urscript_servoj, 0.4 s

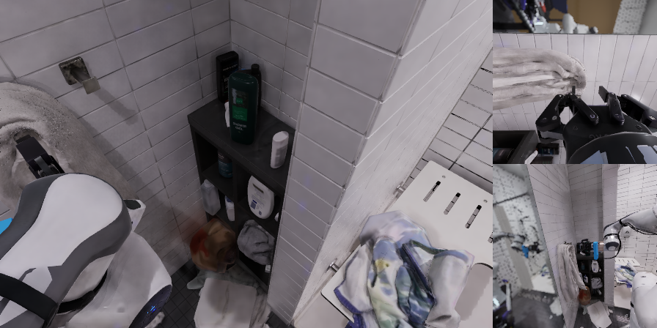R joints 42 -35 -47 -150 91 130 -42, 500 127 432, 52 85 0, 0 0 100, 60. Camera 241 -296 824, 63 15 -76, 23 -97 0
servoj([0.7287, -0.6145, -0.8145, -2.6176, 1.5897, 2.2646, -0.7414])
rq_move(79)

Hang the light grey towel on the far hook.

servoj([0.8341, -0.4823, -0.8047, -2.5357, 1.7455, 2.2580, -0.8062])
rq_move(80)
